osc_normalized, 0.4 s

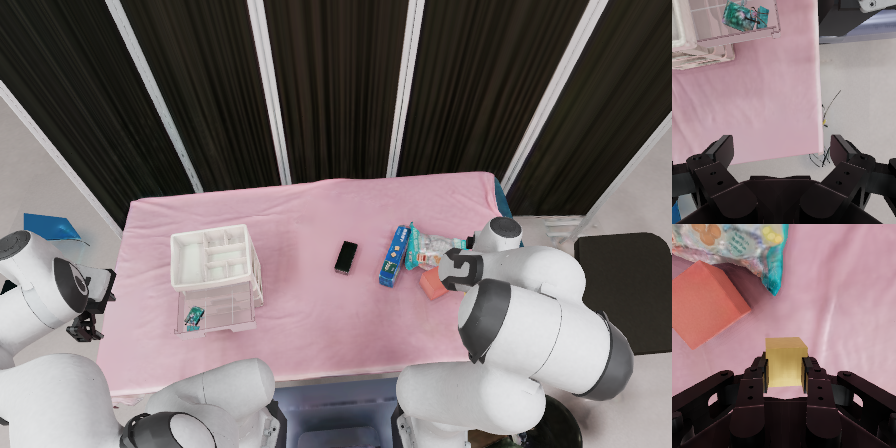R 333 -403 120, 1 -4 -100, -15 -99 4, 26. L 194 541 307, 0 -2 -100, -100 2 0, 85. Camera -184 -11 1223, 57 0 -83, -2 -100 -2

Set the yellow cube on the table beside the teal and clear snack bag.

[0.002, -0.053, -0.276, -0.002, 0.010, 0.000, 0.99, 0.000, 0.000, 0.000, 0.000, 0.000, 0.000, -1.00]
